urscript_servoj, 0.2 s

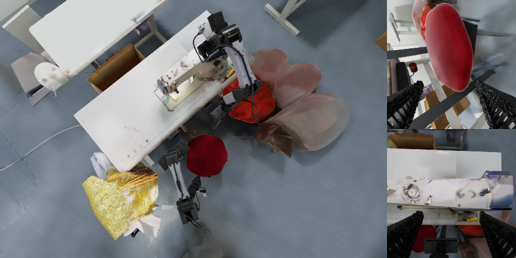R joints -14 77 99 -85 -6 -13, 272 -281 317, 47 -2 -88, -1 -100 1, 94. L joints 155 178 95 -55 -34 -62, -236 235 -242, 32 -76 -56, -19 53 -83, 93. Camera -105 166 1175, 12 -12 -99, -67 -74 1
servoj([-0.2518, 1.3380, 1.7284, -1.4783, -0.0990, -0.2302]) # right
rq_move(0) # right
servoj([2.7105, 3.1054, 1.6664, -0.9665, -0.5885, -1.0820]) # left
rq_move(3) # left

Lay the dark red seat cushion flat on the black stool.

servoj([2.7052, 2.9813, 1.6018, -1.0207, -0.5598, -1.1204]) # left
rq_move(0) # left
